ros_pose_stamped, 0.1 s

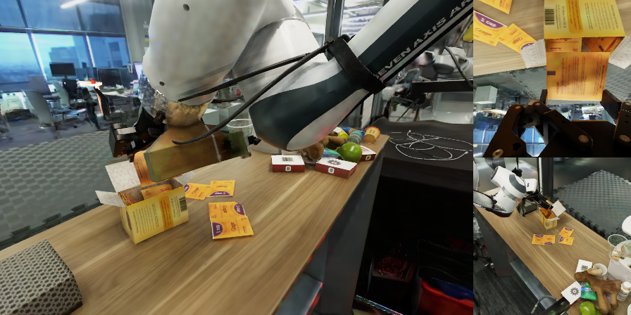R 773 167 154, 73 -16 -66, 24 97 3, 73. Camera 383 391 313, 59 -71 -38, -78 -63 -3
pose: {position: {x: 0.7730, y: 0.1671, z: 0.1543}, orientation: {x: 0.117, y: 0.905, z: -0.038, w: 0.408}}
gripper: {position: 0.0726}

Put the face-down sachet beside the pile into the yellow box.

pose: {position: {x: 0.7927, y: 0.1680, z: 0.1451}, orientation: {x: 0.096, y: 0.901, z: -0.044, w: 0.420}}
gripper: {position: 0.0330}
